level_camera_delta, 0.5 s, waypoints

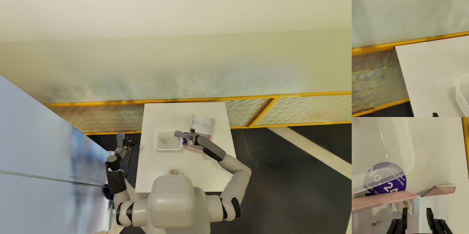R 102 1085 462, -11 83 55, 25 -52 82, 31. L -346 1074 411, 18 56 81, 98 -2 -21, 70. Camera 1227, -1 87 49, 100 1 0

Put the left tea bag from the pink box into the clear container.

R530535500505502490501
